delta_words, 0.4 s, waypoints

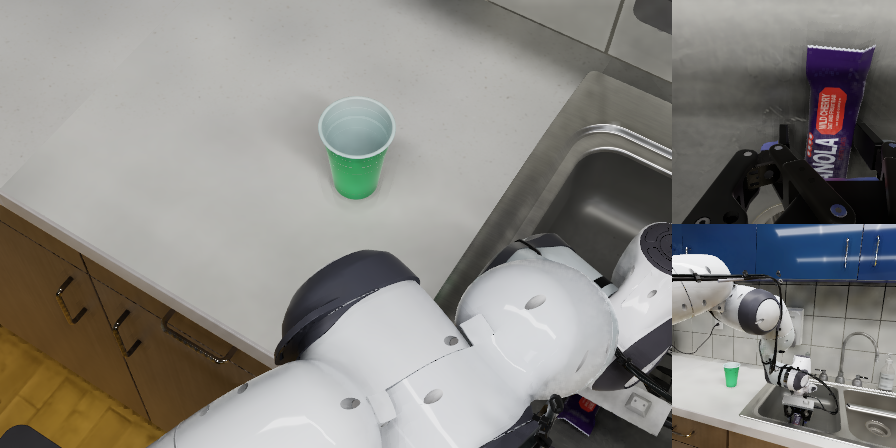R 329 1243 525, 0 100 0, -86 0 51, 58. Camera 1127, 0 85 52, 100 0 0

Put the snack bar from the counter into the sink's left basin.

R left 4 up 91 near 5 tipaway 0 open 29
